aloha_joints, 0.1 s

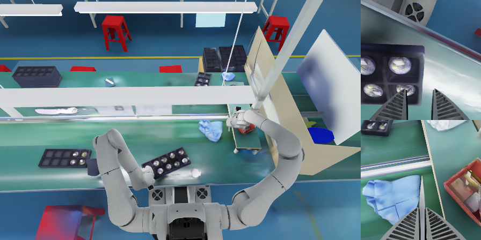R joints 45 -51 -151 -91 148 -29 -31, 646 -356 230, 45 -5 -89, -17 -98 -3, 8. L joints -30 23 166 -153 3 68 -27, 359 254 73, 41 19 -89, -43 90 -1, 41. Camera -106 37 1385, 57 -3 -82, -2 -100 2
[-0.517, 0.393, 2.899, -2.665, 0.057, 1.180, -0.465, 0.34, 0.781, -0.891, -2.629, -1.585, 2.592, -0.503, -0.544, 0.06]

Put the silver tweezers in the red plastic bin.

[-0.517, 0.393, 2.899, -2.665, 0.057, 1.180, -0.465, 0.34, 0.728, -0.876, -2.623, -1.360, 2.539, -0.638, -0.434, 0.00]
